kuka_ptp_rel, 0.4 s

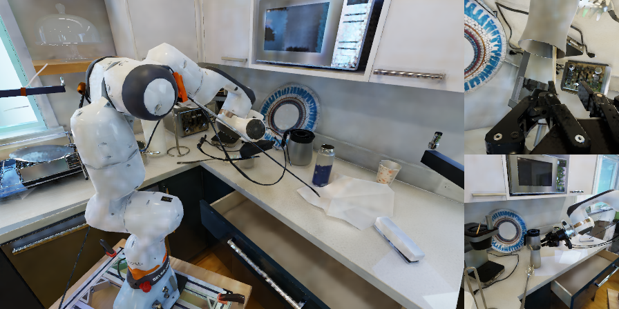R joints 16 -8 -33 -134 93 144 -136, 619 -90 218, 81 41 -42, -54 80 -25, 36. Camera -317 -402 626, 82 32 -47, 36 -93 0

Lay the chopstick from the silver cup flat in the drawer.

PTP_REL {A1 0.00, A2 0.12, A3 -0.05, A4 0.00, A5 0.48, A6 -0.46, A7 -0.75}
GRIP(35.6)
